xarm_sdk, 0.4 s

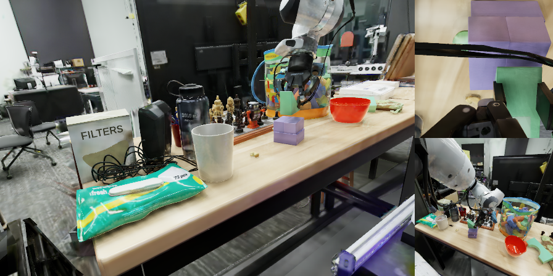R 406 -7 117, -20 48 -86, -95 -32 4, 31. Camera -64 609 271, 81 -49 -32, -54 -84 -8
arm.set_servo_cartesian([406.0, -6.6, 116.6, 177.2, 31.0, -73.1])
arm.set_gripper_position(300)

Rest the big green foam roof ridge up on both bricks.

arm.set_servo_cartesian([407.3, -2.7, 100.7, 178.1, 31.1, -71.8])
arm.set_gripper_position(1)
